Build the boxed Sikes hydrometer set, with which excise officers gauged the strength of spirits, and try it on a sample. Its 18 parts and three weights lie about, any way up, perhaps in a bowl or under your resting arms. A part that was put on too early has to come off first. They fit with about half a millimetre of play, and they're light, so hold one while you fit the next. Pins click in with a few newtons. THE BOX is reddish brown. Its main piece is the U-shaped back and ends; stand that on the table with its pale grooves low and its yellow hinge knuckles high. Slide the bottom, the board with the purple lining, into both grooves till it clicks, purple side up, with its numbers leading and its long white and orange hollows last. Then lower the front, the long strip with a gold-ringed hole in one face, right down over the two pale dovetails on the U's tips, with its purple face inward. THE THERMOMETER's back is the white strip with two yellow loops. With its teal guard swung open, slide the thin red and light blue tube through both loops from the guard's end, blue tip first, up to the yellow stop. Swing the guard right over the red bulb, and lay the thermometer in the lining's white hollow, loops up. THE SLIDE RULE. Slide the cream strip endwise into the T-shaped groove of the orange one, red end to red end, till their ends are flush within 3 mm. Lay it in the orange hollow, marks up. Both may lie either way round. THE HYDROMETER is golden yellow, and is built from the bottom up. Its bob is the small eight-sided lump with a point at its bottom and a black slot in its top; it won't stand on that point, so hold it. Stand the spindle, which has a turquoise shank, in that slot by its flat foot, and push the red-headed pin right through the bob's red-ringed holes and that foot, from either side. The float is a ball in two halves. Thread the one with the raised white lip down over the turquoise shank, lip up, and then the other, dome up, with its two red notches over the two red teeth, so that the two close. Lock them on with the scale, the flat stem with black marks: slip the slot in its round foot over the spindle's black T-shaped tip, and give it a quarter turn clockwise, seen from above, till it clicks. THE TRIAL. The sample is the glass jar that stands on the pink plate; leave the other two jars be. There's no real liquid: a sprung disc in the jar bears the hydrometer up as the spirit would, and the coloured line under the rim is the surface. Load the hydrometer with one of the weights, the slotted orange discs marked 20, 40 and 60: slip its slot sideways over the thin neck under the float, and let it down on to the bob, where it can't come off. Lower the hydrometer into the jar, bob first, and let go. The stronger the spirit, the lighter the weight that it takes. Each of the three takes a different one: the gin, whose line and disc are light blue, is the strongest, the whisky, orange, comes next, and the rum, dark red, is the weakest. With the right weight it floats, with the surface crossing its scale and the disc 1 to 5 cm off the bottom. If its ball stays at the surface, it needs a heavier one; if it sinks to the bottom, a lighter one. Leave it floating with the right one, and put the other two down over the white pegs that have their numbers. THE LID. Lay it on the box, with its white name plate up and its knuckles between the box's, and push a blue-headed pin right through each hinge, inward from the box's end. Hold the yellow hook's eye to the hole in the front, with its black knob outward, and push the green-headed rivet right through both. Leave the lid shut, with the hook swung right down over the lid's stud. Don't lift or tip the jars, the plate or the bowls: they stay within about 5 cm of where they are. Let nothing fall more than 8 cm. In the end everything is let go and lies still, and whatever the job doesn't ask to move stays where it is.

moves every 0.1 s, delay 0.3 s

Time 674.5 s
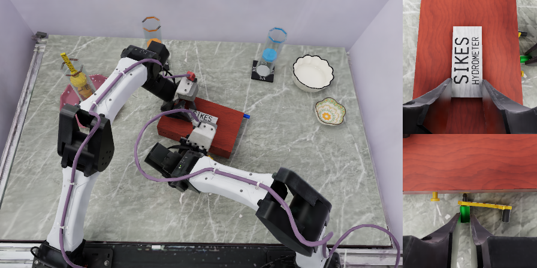C566 R505703326525565572593505463011 L504691351581550470465500406038

hold
R501499502
R502499505501501500490
R502499504
R502499504
R501499502
R501500502
R500500502
R501500502
R500499502
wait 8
R500499502
R500499503
R501499504500501501490
R501499505
R501499505
R501499504
R500499504
R500499503
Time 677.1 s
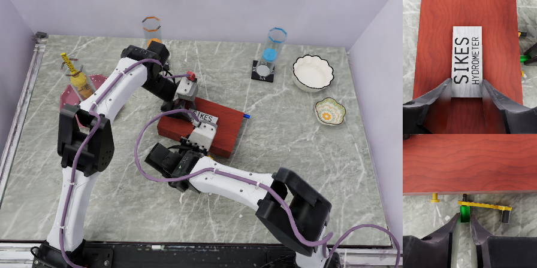C566 R505703327525565572593505463011 L504691352582549470465500406038

R500499503
R500499503
R500499503
R500498502
R499498502
R499498501
R499498501
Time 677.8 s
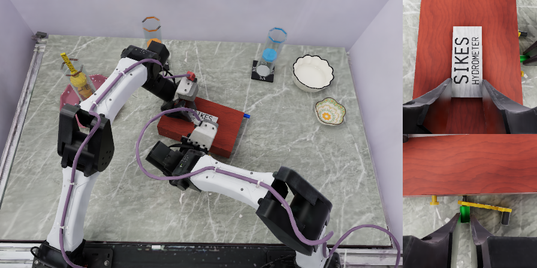C566 R505704327525565571593506463011 L504691352582549470465501406038

R499498501
R499498501
R499498501
R499498501
R500498501
R499498500
R499498499
R499498499
R499498499
R499498499
R499498499
hold
hold
R499498499
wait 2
R501499502
R501499503
R501500505
R501500505
R503497511503502500490 L499502489494500502490
R506493517505504500490 L499504479488500504490
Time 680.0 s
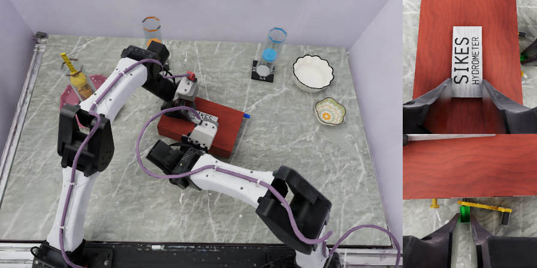C566 R506704328525565571592505462011 L504691352582549470465500406038

R509490522508505500490 L497505471482500506490
R512487526510507500490 L495507463477499508490
R512487526510507500490 L495506463477499508490
R511487526510507500490 L495506464477499508490
R511487525510507500490 L495507464477499508490
